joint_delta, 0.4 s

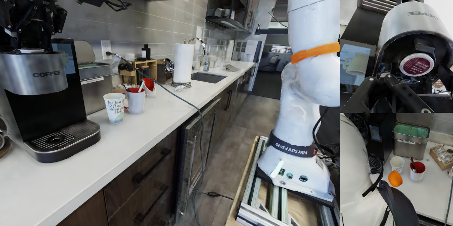R joints 21 18 24 -86 -22 125 33, 595 461 314, 40 13 -91, -30 95 1, 63. Camera 80 629 342, 50 -77 -41, -82 -56 6

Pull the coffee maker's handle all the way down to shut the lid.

R476453514475533509478492
